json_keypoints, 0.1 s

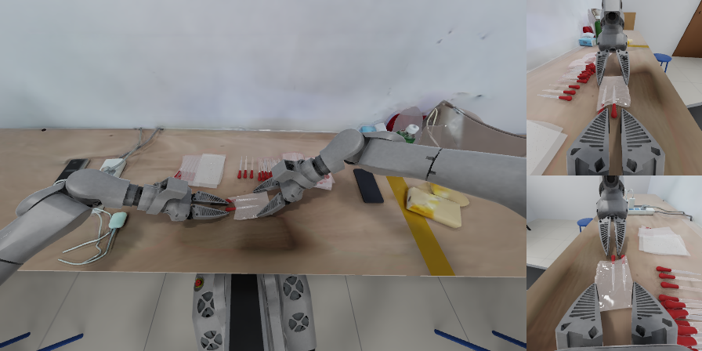R 328 -88 21, 0 72 -69, 100 1 0, 80. L 325 33 25, -1 -78 -63, -100 2 0, 27. Base. Camera 79 -75 566, 55 -7 -83, -16 -99 -2
{"right": {"points": [328.9, -174.5, 103.8, 278.1, -88.3, 20.6, 378.6, -87.7, 20.5]}, "left": {"points": [326.0, 126.8, 100.0, 301.3, 33.5, 24.9, 348.1, 32.8, 25.0]}, "base": [0.0, 0.0, 0.000]}

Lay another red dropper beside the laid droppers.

{"right": {"points": [328.9, -174.6, 103.6, 279.4, -88.4, 20.5, 377.1, -87.7, 20.5]}, "left": {"points": [324.2, 124.8, 91.8, 300.9, 31.2, 17.3, 343.4, 30.4, 17.2]}, "base": [-0.2, 0.1, 0.000]}
